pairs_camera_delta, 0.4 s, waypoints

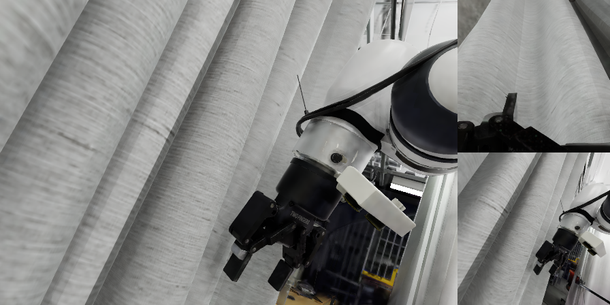R 30 166 369, -52 86 -2, -66 -42 -62, 88. Camera 470, 41 -89 20

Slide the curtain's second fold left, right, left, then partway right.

position x=+90 y=-69 z=+44 rotation rx=+13.7 ry=+6.6 rz=+15.1
